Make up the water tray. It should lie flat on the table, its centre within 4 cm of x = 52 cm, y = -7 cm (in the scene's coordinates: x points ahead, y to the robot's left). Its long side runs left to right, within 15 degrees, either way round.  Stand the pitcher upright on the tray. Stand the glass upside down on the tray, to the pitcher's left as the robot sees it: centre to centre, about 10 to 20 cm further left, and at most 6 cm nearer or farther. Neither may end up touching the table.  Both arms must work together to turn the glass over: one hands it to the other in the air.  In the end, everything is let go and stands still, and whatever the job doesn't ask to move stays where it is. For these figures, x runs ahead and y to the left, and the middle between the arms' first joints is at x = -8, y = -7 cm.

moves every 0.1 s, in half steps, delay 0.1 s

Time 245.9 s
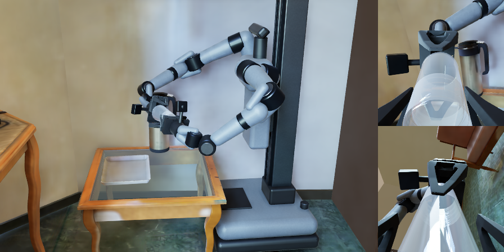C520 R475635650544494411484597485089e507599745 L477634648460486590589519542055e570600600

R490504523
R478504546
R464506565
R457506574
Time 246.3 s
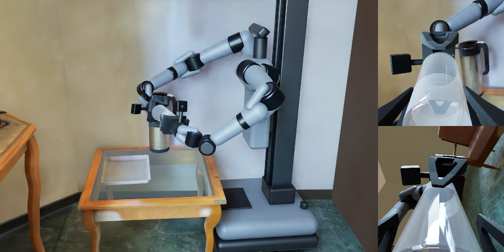C520 R474635655545493411485598484089e507598745 L477634648460486590589519542055e570600600

R461504571
R463500567
R463498567502500504500
R464496565
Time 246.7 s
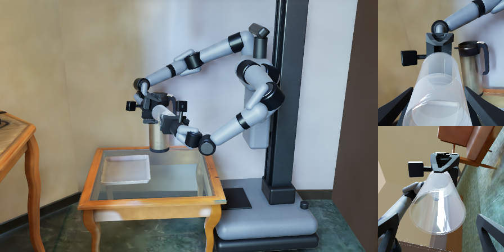C520 R466636668545493411484598485089e507597748 L477634648460486590589519542055e570600600

R472468545509502515500e501478534 L494508503494498497490
R482442524516504526500e505460551 L487516509487496493490
R491442509510502521500 L485514507491496491490
R487444513512502521500 L481520510487496487490
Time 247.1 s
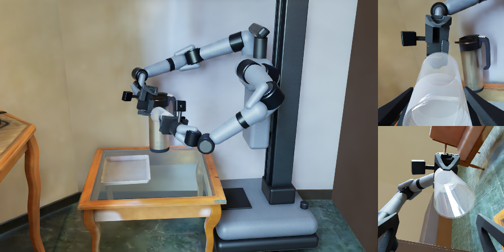C520 R461629676544503410473596490089e507592753 L475636649458492591589519542055e570599600

R489448513518502526500 L474532518480494482490
R491452509514502521500 L480522518483496486490
R491440507512502523500 L478520520483496486490
R491444509516502526500e513456513 L472534521478492480490
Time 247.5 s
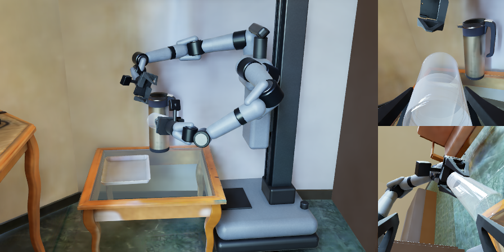C520 R459619678541518410459591499089e509582756 L471640651455507589589516543055e569597600

R493452509512500521500 L478526520483494486490
R489442509512502523500 L478520520483496488490
R489444511518502526500 L472534519478494480490
R491452509514502521500 L478526520483496484490
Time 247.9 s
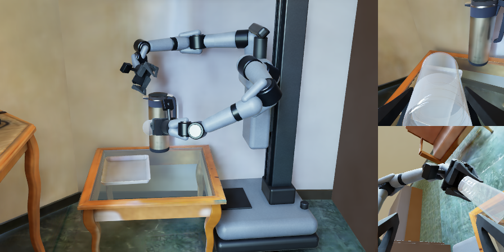C520 R458610679537531412446584507089e512575757 L465647654453526584588512546055e567596601

R491446507514502523500 L478520524485496489490
R487442509516502526500 L472534521478494482490
R489452509514502521500 L480526520483496484490
R491440505512502523500 L477520526483496486490
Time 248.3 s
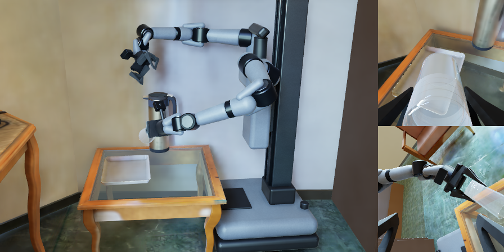C520 R456599681530545416433573516089e515567756 L460653657454542578588508547055e563597602

R489442509516502526500 L470534523474492481490
R487446511516502526500 L463540531470492477490
R491448505508502519500 L463536533472494477490
R498476500505500509500 L463538531472494479490
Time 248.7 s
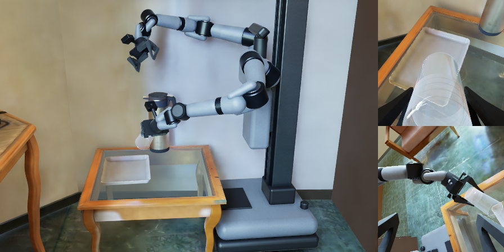C520 R454589682520556420423560522089e519560755 L454659662458561567586504550055e556600605

R498494500 L461538526472492479490
L461538530472492477490
L463538535472494477490
L462536537472494477490
